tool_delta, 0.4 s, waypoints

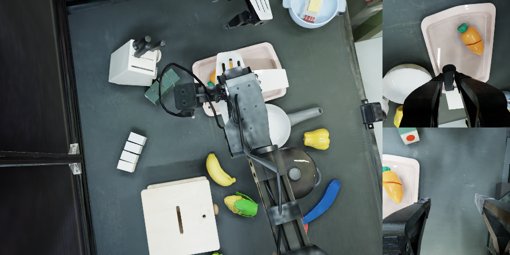R 70 670 334, -59 79 -17, -34 -6 94, 60. L 92 661 141, 5 98 16, -14 -16 98, 14. Camera 776, 0 99 10, 100 0 0

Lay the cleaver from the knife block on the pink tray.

L507496525511486488486
